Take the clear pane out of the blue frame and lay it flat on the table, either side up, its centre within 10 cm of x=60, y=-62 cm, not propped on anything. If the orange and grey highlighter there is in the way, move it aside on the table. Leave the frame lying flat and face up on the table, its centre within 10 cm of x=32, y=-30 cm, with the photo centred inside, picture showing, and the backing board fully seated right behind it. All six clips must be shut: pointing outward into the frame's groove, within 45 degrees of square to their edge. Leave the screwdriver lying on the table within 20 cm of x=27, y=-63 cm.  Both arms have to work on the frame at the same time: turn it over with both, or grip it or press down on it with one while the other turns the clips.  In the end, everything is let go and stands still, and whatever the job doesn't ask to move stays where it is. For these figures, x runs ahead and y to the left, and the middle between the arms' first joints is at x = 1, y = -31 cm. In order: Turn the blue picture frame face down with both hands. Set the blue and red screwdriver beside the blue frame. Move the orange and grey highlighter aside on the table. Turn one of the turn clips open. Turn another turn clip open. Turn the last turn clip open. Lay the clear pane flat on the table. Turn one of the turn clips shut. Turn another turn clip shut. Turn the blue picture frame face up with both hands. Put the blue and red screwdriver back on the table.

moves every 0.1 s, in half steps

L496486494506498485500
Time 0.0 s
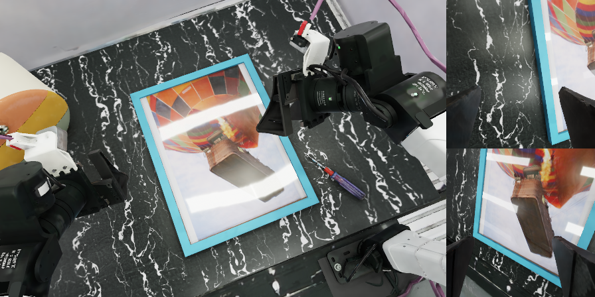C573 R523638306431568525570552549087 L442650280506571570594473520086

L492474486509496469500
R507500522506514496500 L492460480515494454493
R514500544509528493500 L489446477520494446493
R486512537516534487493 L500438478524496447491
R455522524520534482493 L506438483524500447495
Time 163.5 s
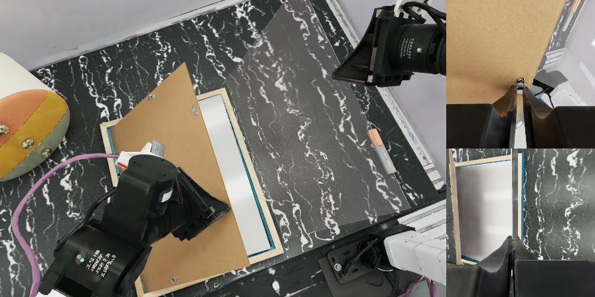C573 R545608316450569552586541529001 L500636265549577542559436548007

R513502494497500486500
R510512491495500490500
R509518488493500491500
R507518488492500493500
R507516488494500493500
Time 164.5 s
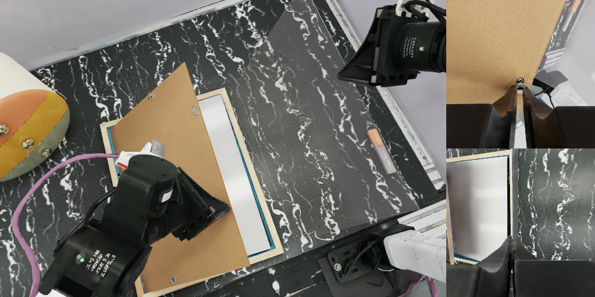C573 R547608315453573551588537529001 L500636265549577542559436548007

R500504500
hold
hold
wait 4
R510496502500500494500 L500510504499496508494
R521490501500498487500 L503522510497492514494
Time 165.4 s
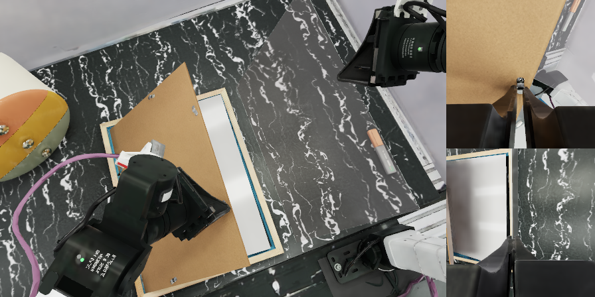C573 R547609315454574549589536529001 L500636265548577541560436549007

R525486507503498482500 L510534512495492519494
R528480511506498479500 L516542514493494523494
R526480516507498477500 L517544513493494525494
R525480518507498475500 L517546513493494525494
R523480524507498475500 L516548508493494525494
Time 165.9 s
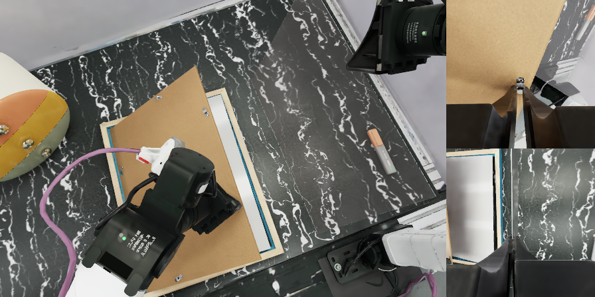C573 R550606318461577550591526531001 L505642267540583539566444551007

R523482524509500476500 L516550508491494524494
R520484520510498474500 L515550506491494524494
R516484519510498474500 L515550506491496524494
R516484521512498474500 L514552503491496524494
R515484523512500474500 L512552502490496526494
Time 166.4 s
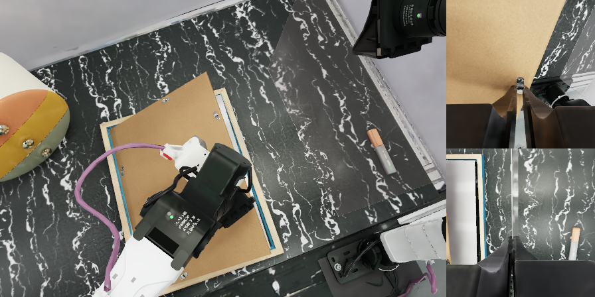C573 R551604324470579554593513534001 L511651269529589535572456553007

R515486523512500474500 L511554500490496526494
R512486524512502474500 L509554499490496526494
R512488526514502473500 L506554496490498526494
R512490526514502473500 L504554495488498526494
R510488525514502473500 L502554494488498526494
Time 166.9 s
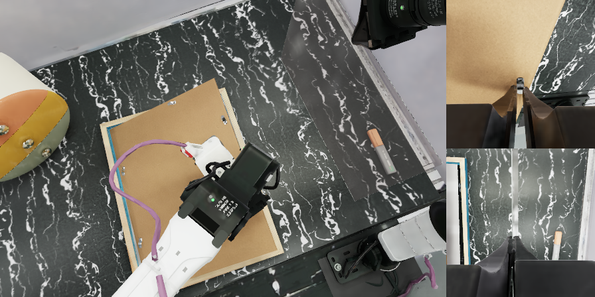C573 R551603329480579558593497536001 L515661271516594531578469555007

R508486529516504474500 L500556494488498526494
R508486531516504474500 L501558492488498526494
R508490531516504474500 L499560491488498526494
R507490533518504475500 L497556490487498523494
R506490534518504475500 L497552490488498521494
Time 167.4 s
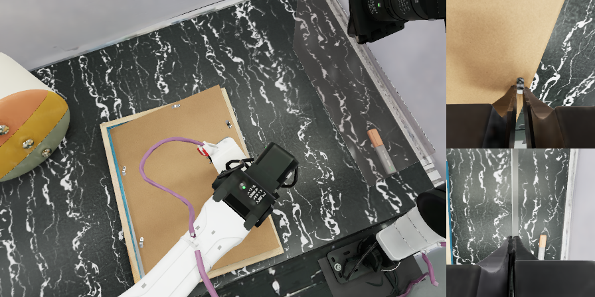C573 R550604333489579561592485537001 L518670272505596528581480555007

R503490537520504475500 L495546490489498519494
R501494543522506476500 L493542489489498519494
R500496545522506474500 L494538487489498517494
R500500547522506474500 L492534486492498516494
R498504546521506474500 L496528488493500512494
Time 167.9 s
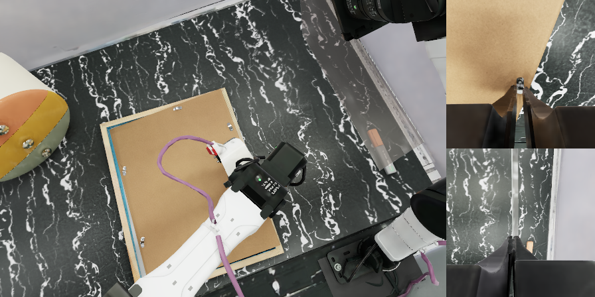C573 R548606338498574567588470536001 L520677273497597524582488556007

R497508548519506473500 L501526492495502509494
R494512549519506473500 L490518492495502507494
R492512550519506473500 L479514488496500505494
R489514552519508473500 L467510481496500505494
R487512553521508472500 L456510475495500507494
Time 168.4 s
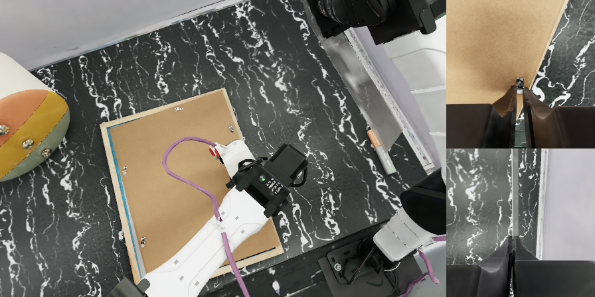C573 R544610344507570571583457535001 L520680272496597524583490555007

R482518559521506472500 L453504472495500507494
R481522563519506471500 L450498473495500509494
R478526571519506471500 L448500472492498510494
R476530574519508471500 L448500472491496512494
R474530576521508472500 L467500481491498512494
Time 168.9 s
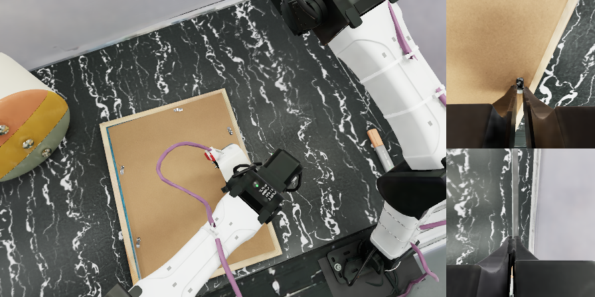C573 R538621354517566573575443534001 L518680270497597524582489556007

R472526575522508474500 L485498490494500511494
R483500556522508481500 L486498491494500511494
R482494555523508483500 L483502487491500512514
R480494554523506483500 L478510479488500515508
R473510556522506482500 L473502475487500517507
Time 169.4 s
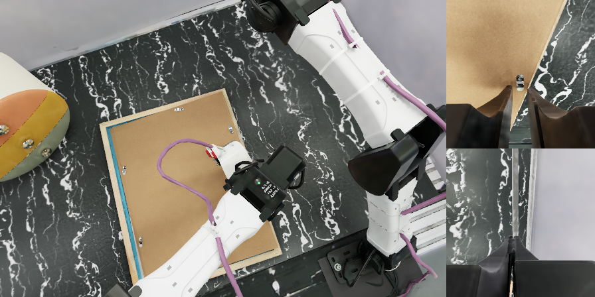C573 R531630365523561576569435531001 L519678271497597524582488556016

R468530556520506480500 L470492472487500519500
R472536547516506480500 L474480478489504513500
R476538540513504483500 L482470485492508510500
R482534530507504488500 L473472492493514506500
R486532520504502491500 L463476497492522504500
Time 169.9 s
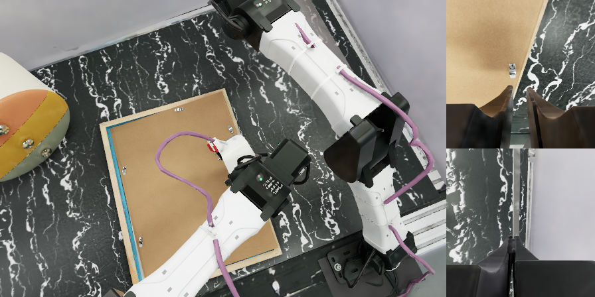C573 R526639373529553579562426527001 L520671272499597525584487553015

R492520510500502494499 L431492496487524506509
R497512503 L402494504488524504509
R498508499 L406494501490520505507
R494506500501504503514 L401492497490518505510
R489508500502504505506 L410490496493518502509
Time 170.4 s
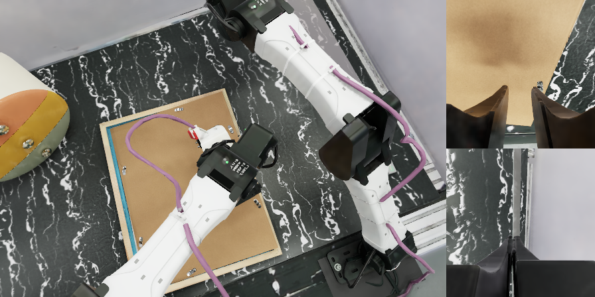C573 R525641374530553580561425527006 L507672276500598519588490547029

R487506501504504506505 L402496493490518503507
R482510496506504507500 L389500495489516502509
R477512493505506508500 L387498498489516502509
R475518493507506509500 L393500496489518502506
R470530493505506508500 L396500493489520502510
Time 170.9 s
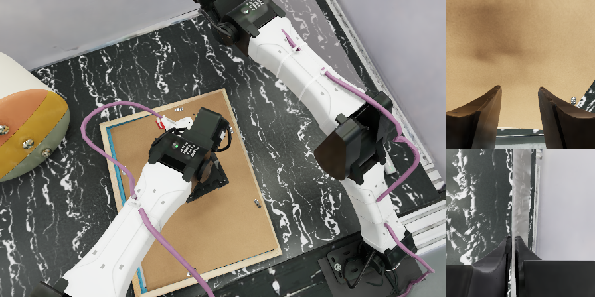C573 R522643373529553580563427527005 L491672279501599515590492544041

R470536493506506507500 L397500489489520500509
R472542494504506506500 L398500487487518500507
R475548493504506506506 L396498487487518500509
R475550493504506506506 L396498487487518500509
R477548493504506506505 L402500483485518499506
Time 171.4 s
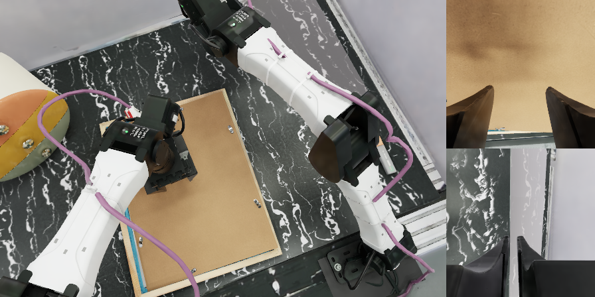C573 R516651371527555579565429527010 L472673284504599512592492539058

R478546496504506506500 L402500483485518499509
R478550496504506506500 L403502481482518497509
R480550497504506506500 L407502480481518499507
R480552497504504506506 L407506487480516497510
R480554497504504506506 L407514487477514498509
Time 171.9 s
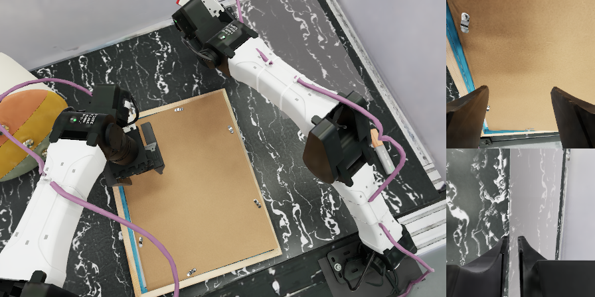C573 R512659370525556579566430528011 L456672287505599510593491535069

R482550496504504506500 L413518482478512496506
R482556497504504506500 L413520487478512496507
R480566497504504506500 L414520489481512495507
R484558496502504505500 L436518489482510496505
R487566495500504504507 L447526489483508494500
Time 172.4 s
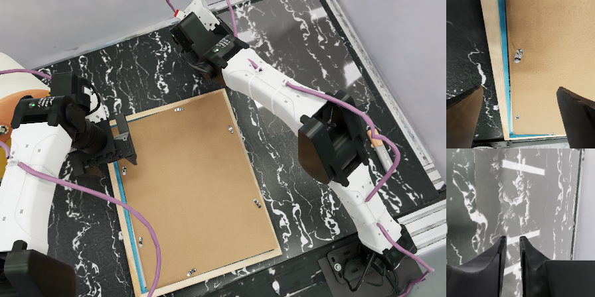C573 R509669369524556579567431528016 L438674292506600507594492534081

R489568494500504504507 L455530490483508494500
R494572493499504504508 L470534489485508494500
R499576491 L480536484485506494500
R502568490498504499505 L493534474485506494500
R504556489498504499500 L498530478489506496500
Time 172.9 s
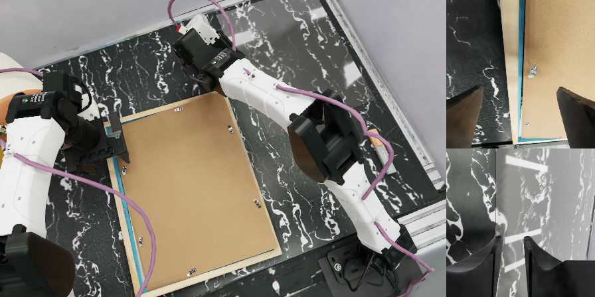C573 R509680368525558578567432530026 L433678294507600505594492532081

R504534491498504499500 L498532478489504496500
R504522489 L499540474487504495500
R499514487500506500500 L499546470485504494500
R493514485501506498500 L501550464482504496500
R487512482499506497500 L501546464482504496500
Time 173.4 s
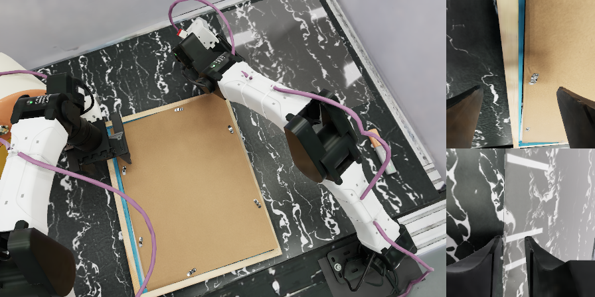C573 R509684367525559577567432530027 L433681294507600504594492532081

R484510481499506497500 L500540466484502496500
R484500481500506496500 L499536468484502496500
R486498480498504495500 L500534466484502496500
R489492485500504496500 L498530465484502496500
R493488491501506496500 L499528463484502496500
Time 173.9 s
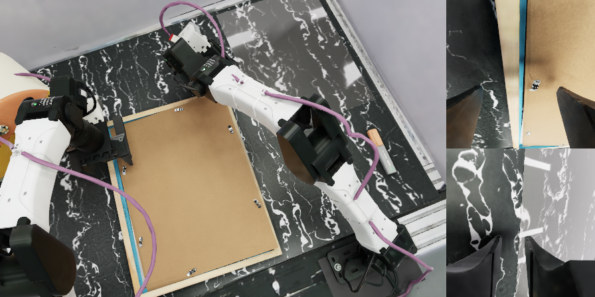C573 R504684365524560576566432532027 L433683294508600504594492532081

R497484497504506500500 L499526463484502496500
R498482499504506500500 L499526463484502496500
R499482497504506500500 L498524465484502496500
R498480499506506500500 L500524466484502496500
R499484497506506500500 L500524466484502496500
